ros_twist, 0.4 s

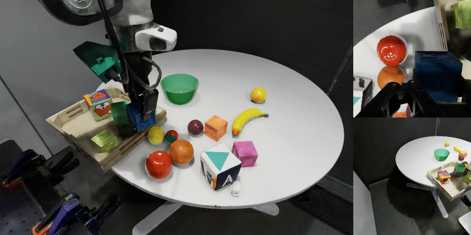R 437 -117 171, -4 3 -100, 23 97 2, 48. Camera 190 -448 487, 58 50 -65, 63 -77 -3

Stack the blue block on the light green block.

twist: {linear: {x: -0.081, y: 0.123, z: -0.020}, angular: {x: -0.01, y: -0.01, z: 0.28}}
gripper: {position: 0.008}
